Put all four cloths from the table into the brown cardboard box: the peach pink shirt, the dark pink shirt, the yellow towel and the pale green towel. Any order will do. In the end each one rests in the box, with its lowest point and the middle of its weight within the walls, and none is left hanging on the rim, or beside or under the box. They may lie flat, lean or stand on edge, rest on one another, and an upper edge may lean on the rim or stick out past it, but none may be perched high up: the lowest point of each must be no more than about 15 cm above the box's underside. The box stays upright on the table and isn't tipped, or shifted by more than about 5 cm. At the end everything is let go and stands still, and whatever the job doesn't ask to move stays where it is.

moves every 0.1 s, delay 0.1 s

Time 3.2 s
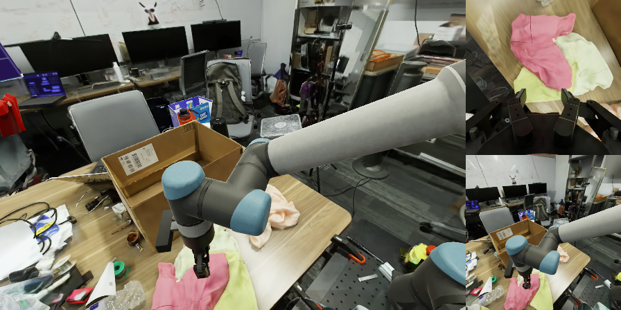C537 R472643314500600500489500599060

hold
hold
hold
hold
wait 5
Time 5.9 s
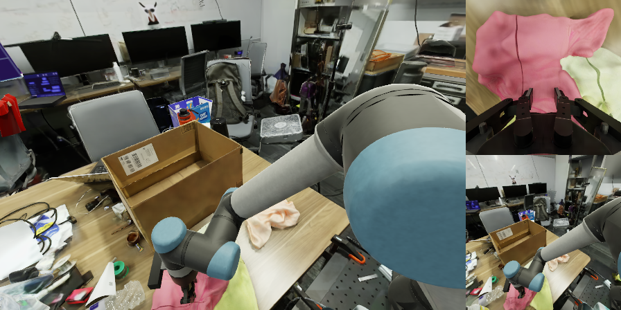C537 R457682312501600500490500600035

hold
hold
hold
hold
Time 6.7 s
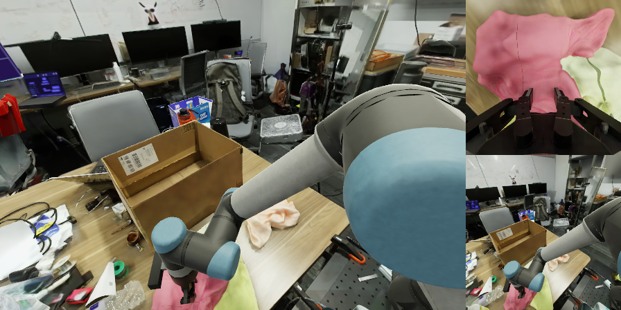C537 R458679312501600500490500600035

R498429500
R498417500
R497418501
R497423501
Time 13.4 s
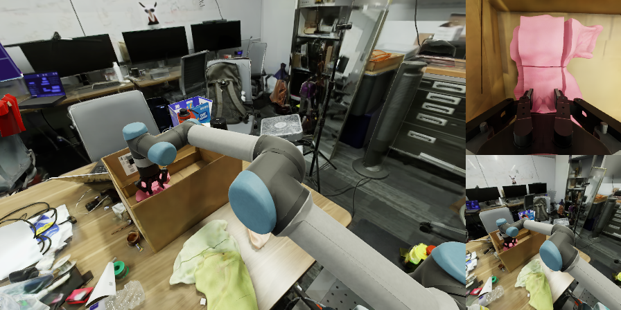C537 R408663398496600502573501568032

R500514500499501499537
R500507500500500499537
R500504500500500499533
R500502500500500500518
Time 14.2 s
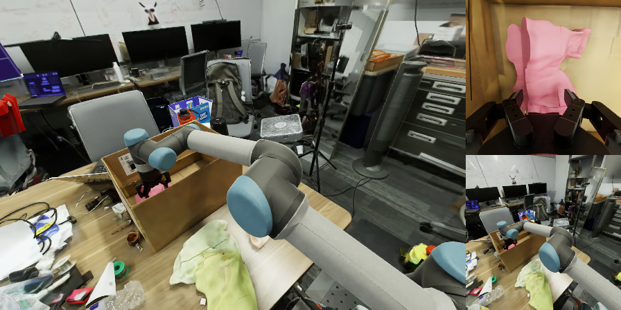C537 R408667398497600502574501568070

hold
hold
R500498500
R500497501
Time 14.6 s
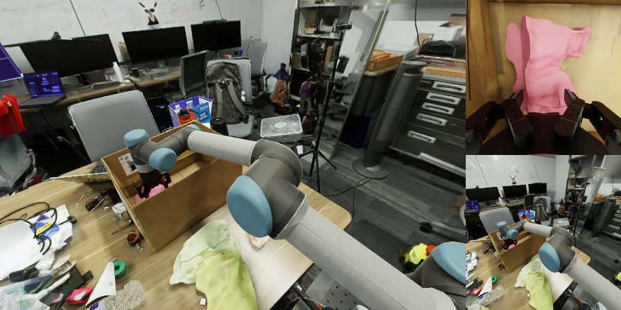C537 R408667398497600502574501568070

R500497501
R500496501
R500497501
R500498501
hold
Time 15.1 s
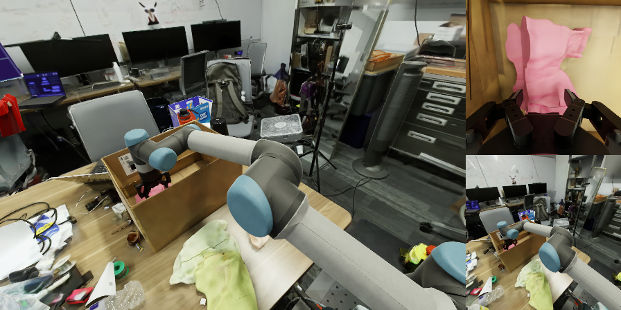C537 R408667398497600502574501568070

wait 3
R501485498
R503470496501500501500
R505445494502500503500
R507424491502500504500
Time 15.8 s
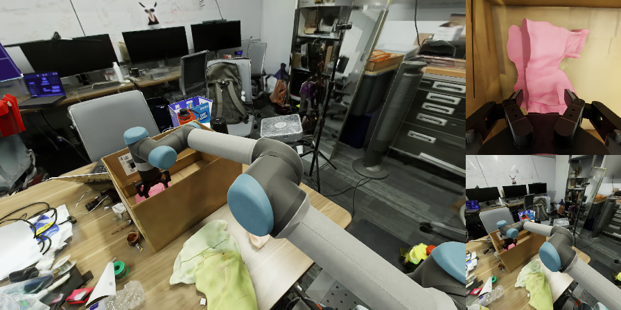C537 R409662398496600502574501567070

R509409489503500505500
R510399487503500506500
R513395484503500506500
R515393482503500507500
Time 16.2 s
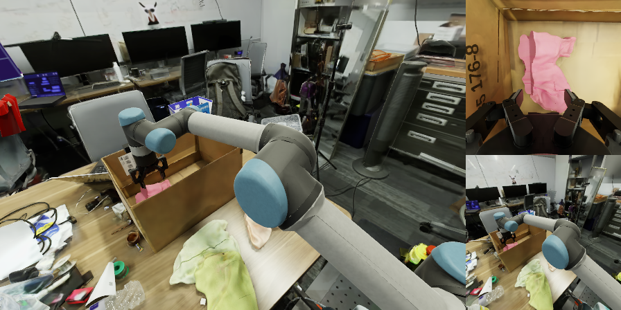C537 R411640396492600505574503567070

R527402471503502506500
R539410462502504505500
R555433449500508502500
R567453439499512500500
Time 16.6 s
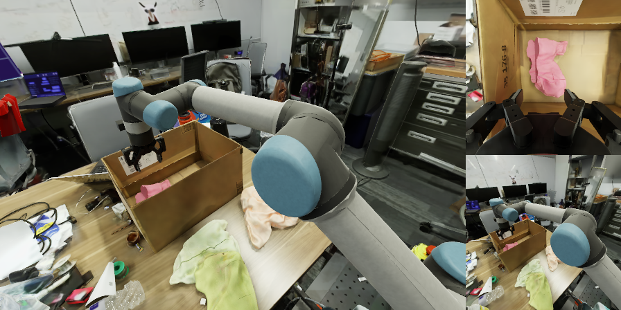C537 R418616389487599507575505566070

R576477432497514498500
R582494429497515497500
R584510428496516496500
R585520428496516496500
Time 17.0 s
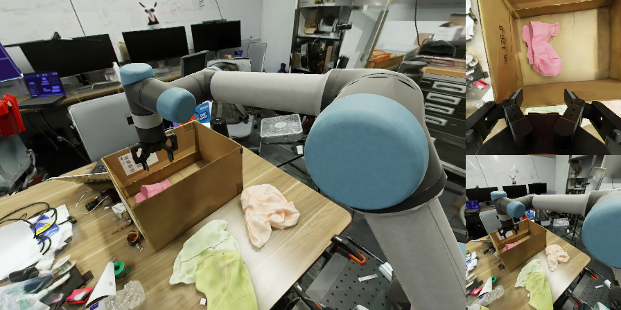C537 R436610374489599507582505556070

R583531429496516496500
R582539430497516496500
R580546431497516496500
R579550432497516496500
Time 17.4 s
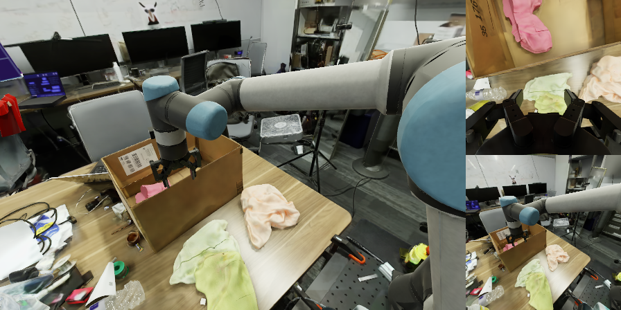C537 R456617357493600505590504544070

R578553433497516496500
R578554434496516496500
R576554436496515496500
R574553437496515496500
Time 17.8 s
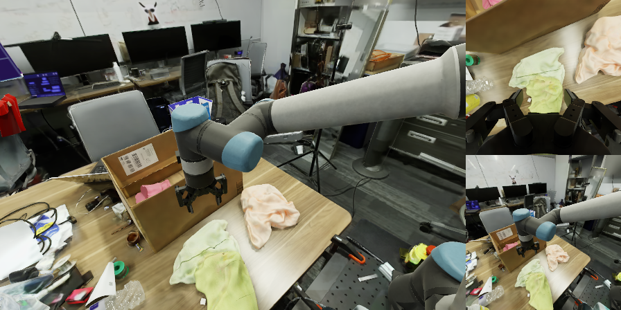C537 R475629342497600503595502532070

R564546446497513496500
R554539453497511497500
R538527467498507498500
R524518479499504499500
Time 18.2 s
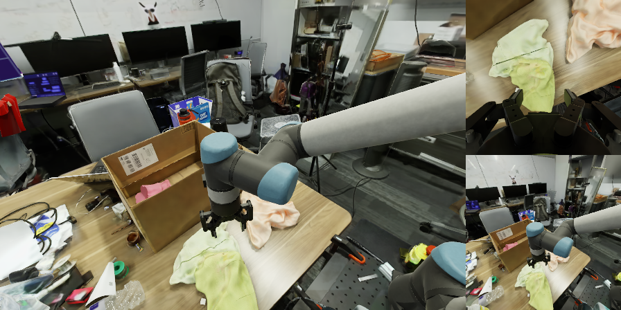C537 R490640330500600500598500521070

R513510488
R506506493
R503503496
R501502497
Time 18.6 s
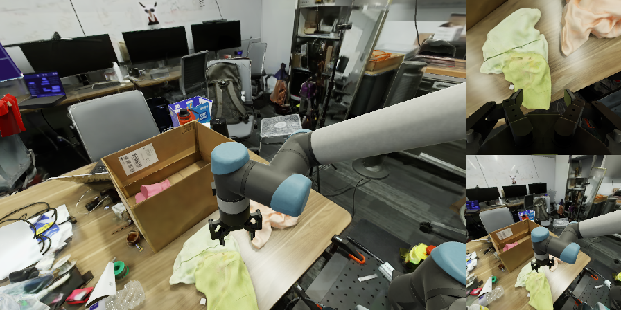C537 R493642327500600500598500520070

R501502498
hold
hold
hold
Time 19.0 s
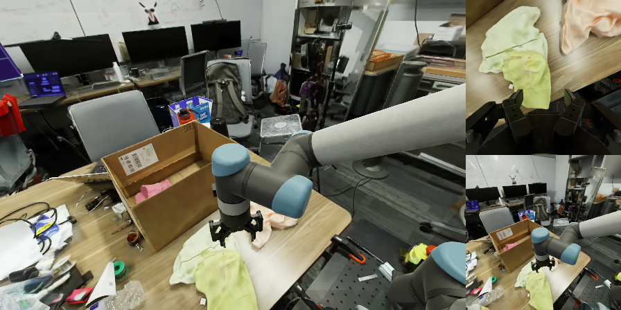C537 R493643327500600500598500520070

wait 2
R497512508
R494525515500498500500
R491544526500496500500
R488559535500495499500
R489569535500495499500
R490575532499495499500
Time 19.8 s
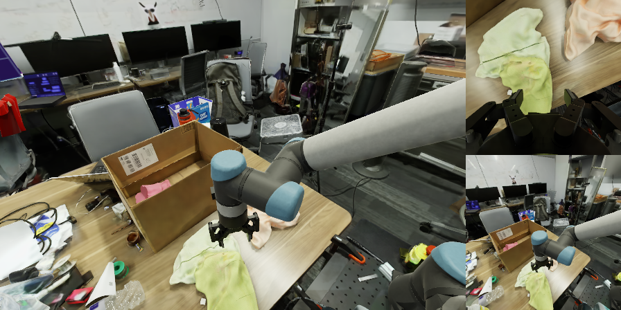C537 R491653333500600500597500523070

R494575523499496499500
R497574515
R499565508
R501557504
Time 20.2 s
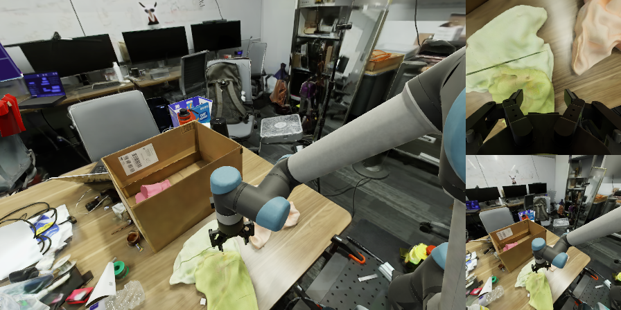C537 R489670338501600500597499526070

R501547502
R502541501
R502529500500500500460
R502520500500500500460
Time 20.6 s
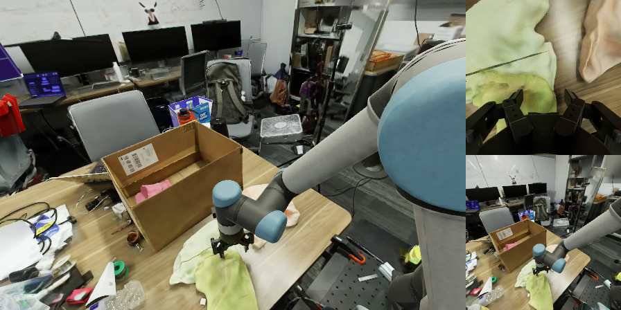C537 R489681339501600500596499526070

R501512500500500500460
R501507500
R501504500500500500460
R501503500500500500460
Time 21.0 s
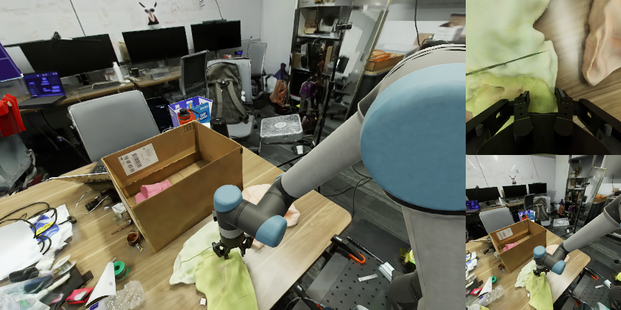C537 R489683339500600500596500526031

R501502500500500500469
R501501500500500500470
R501501501500500500478
R501500501500500500480
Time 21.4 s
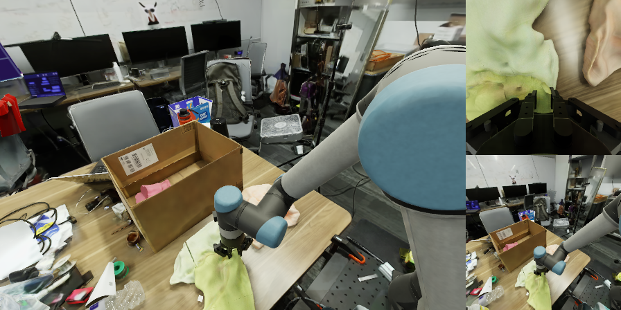C537 R489684339500600500596500526020

R501500500500500500480
R500500500500500499480
hold
hold
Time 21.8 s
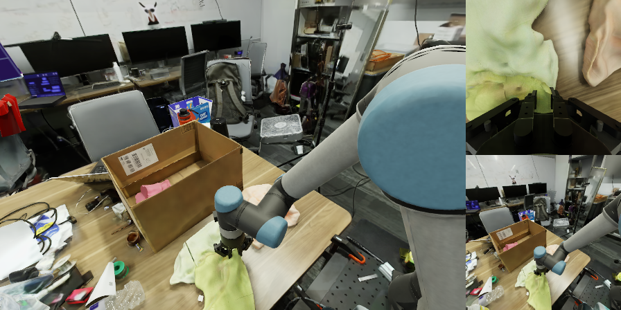C537 R489684339501600500596499526020

hold
hold
R500491500
R500482500
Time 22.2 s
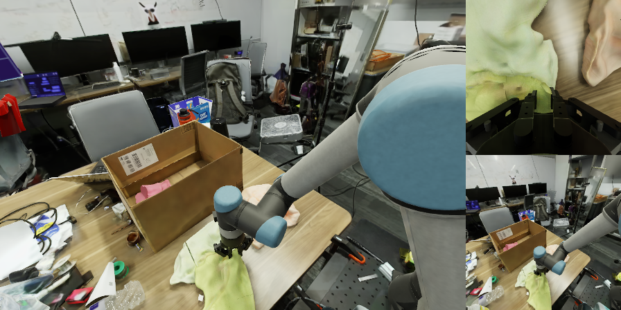C537 R489684339501600500596499526020

R499464500
R499447501
R498431501
R497419501
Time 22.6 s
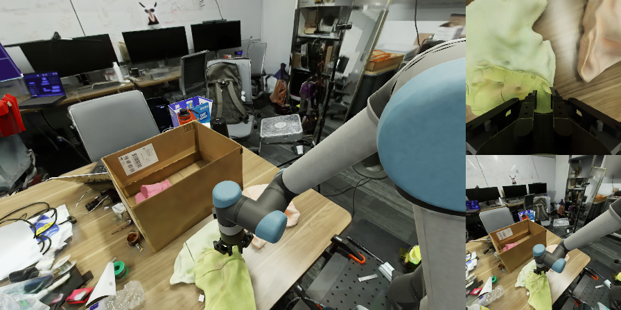C537 R490676338502600500596498526020

R497421501
R498425501
R498445501
R498462501
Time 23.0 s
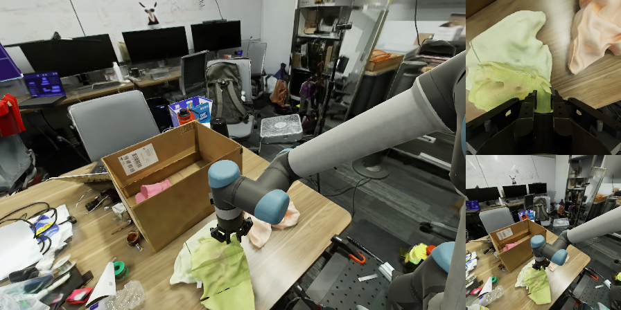C537 R490658339502600500596498526020

R498477501
R498486501
R498491501
R498494501
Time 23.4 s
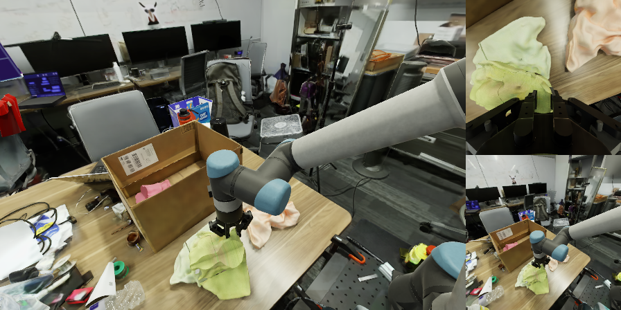C537 R490654338502600500596498526019

R498495501
R498497500
R499498500
hold
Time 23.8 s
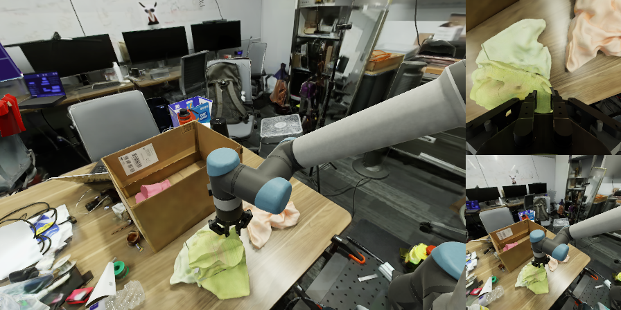C537 R489652339501600500596499526019

hold
hold
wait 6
R500485501499504501490
R500469502499507503490
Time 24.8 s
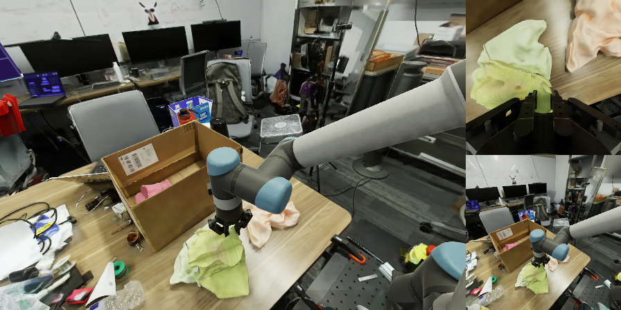C537 R489652339501600500597499526019

R499442504499512504490
R497419507500515505490
R496402509501518506490
R496392510501520506490
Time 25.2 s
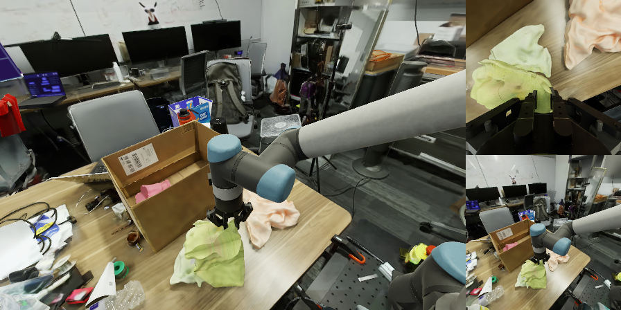C537 R489638340498600500599502517019

R496386510501521507490
R496383510501521507490
R495383512501522507490
R494382514501522507490
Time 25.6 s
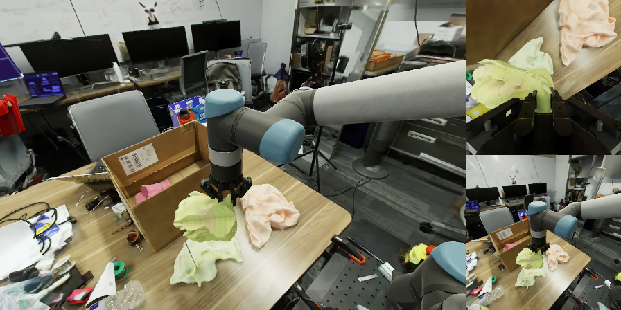C537 R487612342492600501600508499019

R489385523501523507490
R485388531501525507490
R476399547501526508490
R469410560501528508490
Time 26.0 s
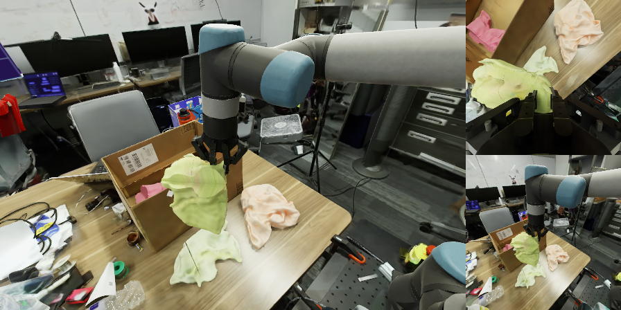C537 R484585348487599504597513480019

R461430575501527508490
R455447585501527508490
R451466593501526508490
R448481598501524507490
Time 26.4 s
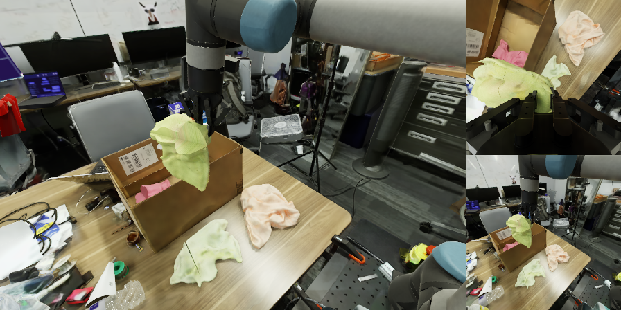C537 R474568365482598508589520459019

R447491601501523507490
R446498603501522506490
R446505603501522506490
R446510603501523506490
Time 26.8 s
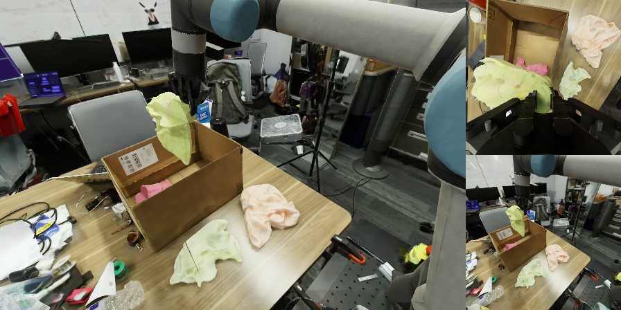C537 R460566389478597513578525443019

R452530594498521502490
R457549585495518497490
R470574562490513490490
R481592542487508485490
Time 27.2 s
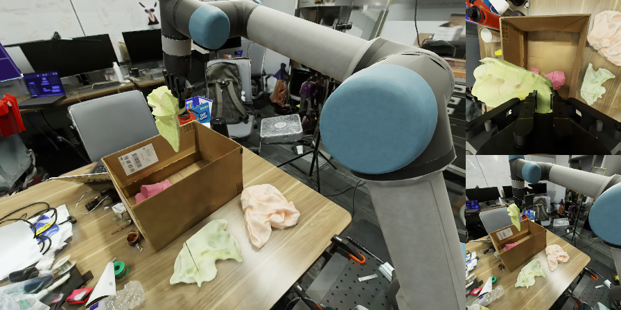C537 R448573411480597515568525431019

R492605525485505482490
R499612515484502481490
R505614512488501485490
R508615512492501489490
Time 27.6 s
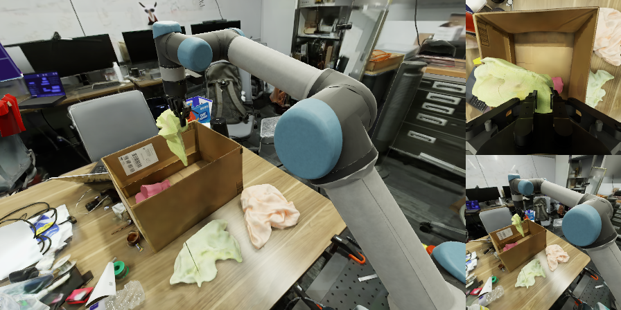C537 R445598417494600503567506426019

R511615514495500494490
R514616516498500497490
R516617517
R517617518
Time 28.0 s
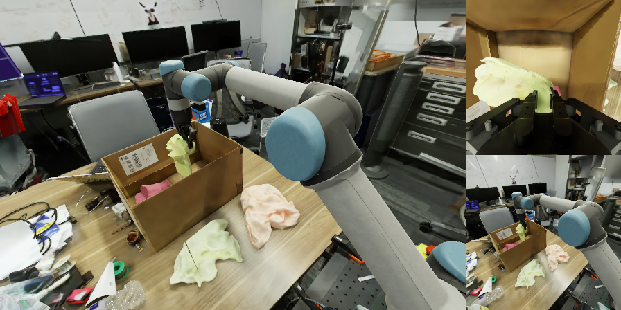C537 R447625420499600500568500426018

R516608517
R515600516
R513585514
R512573511
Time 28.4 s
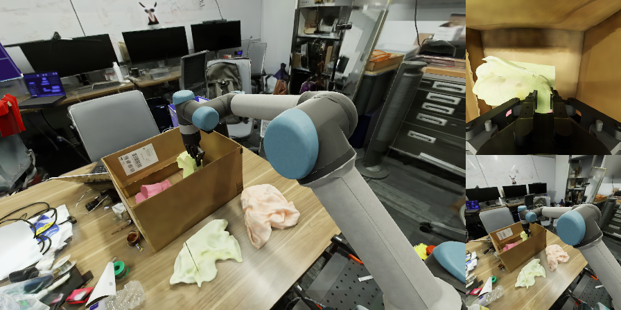C537 R450650424499600500568501426018

R510562510
R509554509
R507540506499500499540
R506528504499500499540
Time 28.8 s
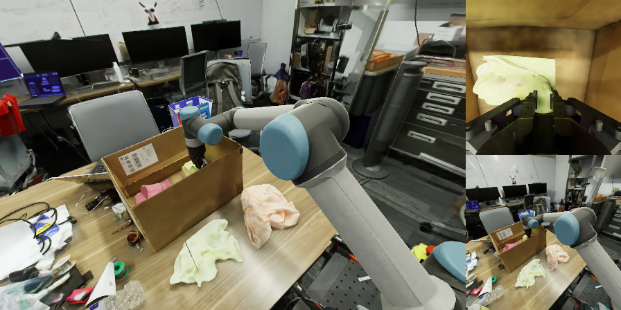C537 R452664426499600500568500426018

R504517503499500499540
R504511502499500499540
R503507501500500499540
R503505501500500499532
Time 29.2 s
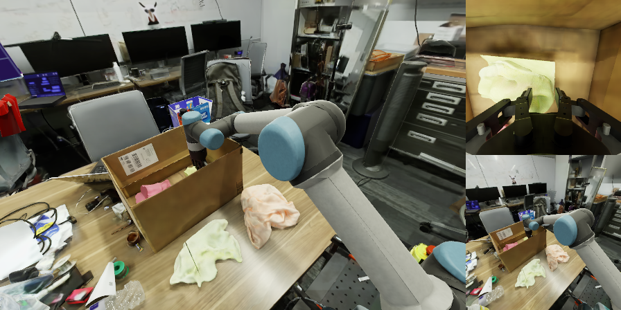C537 R453667426500600499568500426056

R502503501500500500518
R502502501500501500514
R501501501500501500509
hold
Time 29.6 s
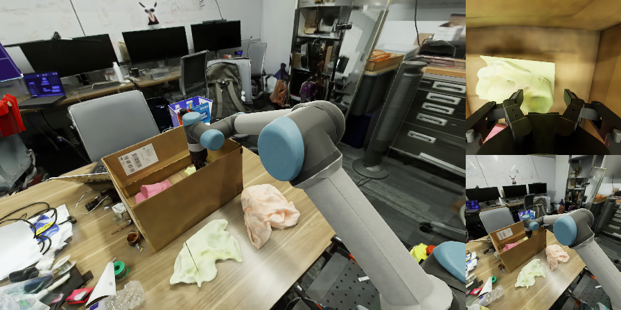C537 R453668427500600499567500426072

hold
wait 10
R501485498
R502471497
R505447494
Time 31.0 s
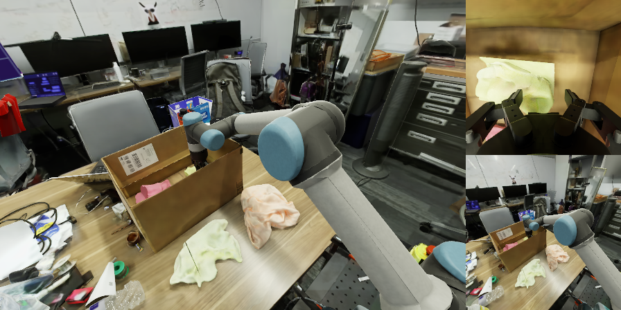C537 R454667427500600499567499426072

R506426493
R508409491
R509399490
R510393488
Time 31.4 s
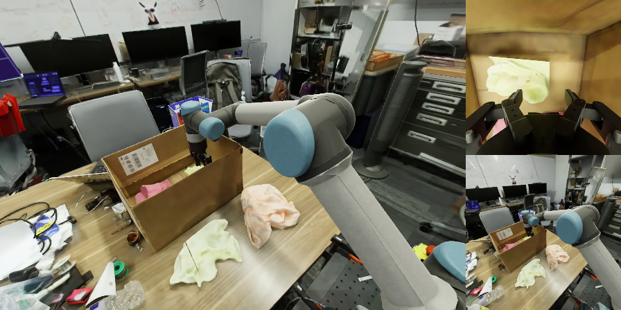C537 R455650425501600499567499426072

R510390486
R510394474501497501500
R510399463501494501500
R509417442502481501500
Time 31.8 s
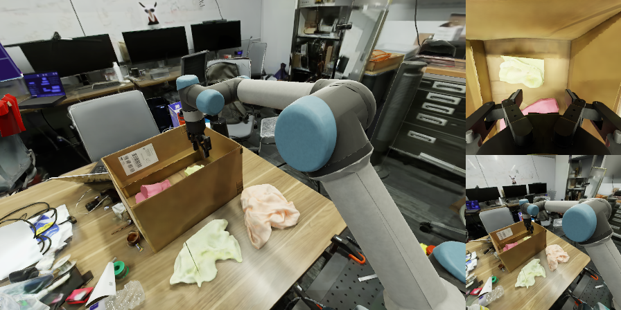C537 R458626421501600499568499426072

R508434426503469501500
R506458411504461501500
R505477402504456501500
R504497398504454501500
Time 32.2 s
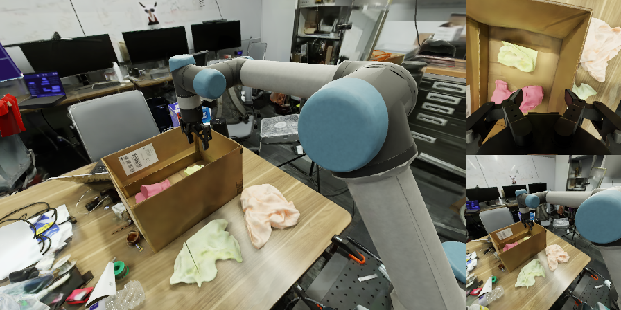C537 R459612403500600501584501446072

R504511397504452501500
R504527399504452501500
R504538402504452501500
R504550408504453501500
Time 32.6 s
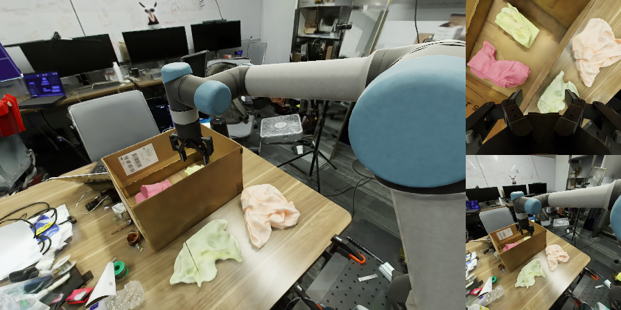C537 R460615378498600503598502482072

R504559413504453501500
R503563419504455501500
R503565423504456501500
R503557434504463501500
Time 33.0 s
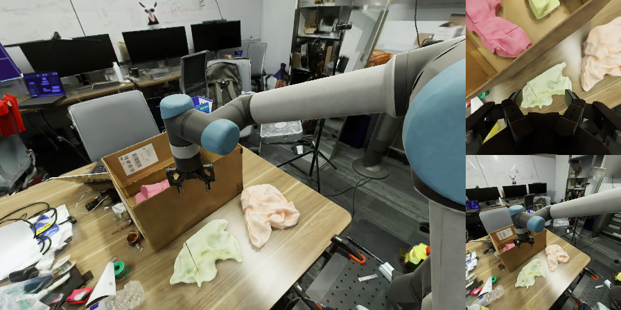C537 R460630358496600505598503521072

R503548445503468501500
R503532462502478501500
R502519476502486500500
R502509486501493500500
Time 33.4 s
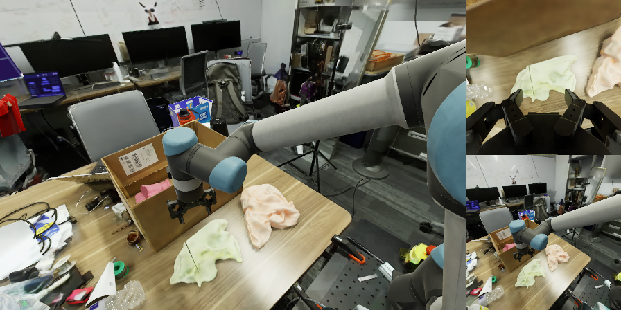C537 R461642345494600506589503545072

R501504493501496500500
R501501496
R501500498
hold
